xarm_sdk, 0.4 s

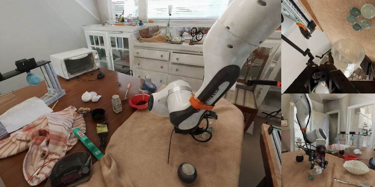R 364 -84 68, -66 -62 -41, 71 -35 -61, 49. Camera 387 525 529, 45 -72 -52, -86 -52 -3
arm.set_servo_cartesian([364.4, -84.0, 68.3, -124.0, 42.3, 108.9])
arm.set_gripper_position(477)

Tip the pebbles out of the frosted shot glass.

arm.set_servo_cartesian([367.3, -83.4, 65.2, -124.5, 42.7, 108.2])
arm.set_gripper_position(93)
